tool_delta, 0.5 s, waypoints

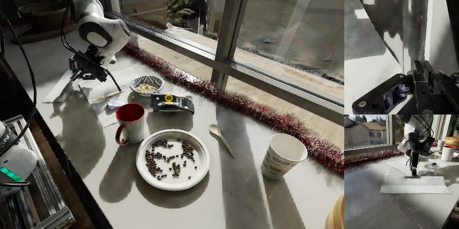R -437 449 732, -77 64 -1, -64 -77 0, 8. Camera 485, 1 67 74, 100 -2 0

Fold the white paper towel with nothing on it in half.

R502501501500499501495
